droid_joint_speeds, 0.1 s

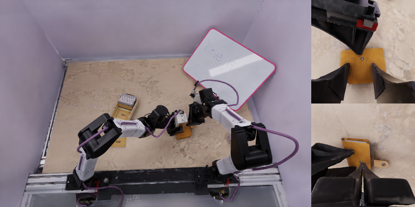R joints 8 88 48 -32 -23 11, 261 -197 43, 22 41 -88, 6 -91 -41, 0. L joints -55 119 63 28 25 16, 248 -161 39, 10 -90 -43, -99 -10 -3, 50. Camera -86 -27 938, 47 0 -88, -4 -100 -2

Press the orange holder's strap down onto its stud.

[-0.45, 0.14, 0.12, -0.22, -0.12, -0.60, 1.00, -0.01, 0.00, -0.01, 0.05, -0.04, 0.02, 0.44]
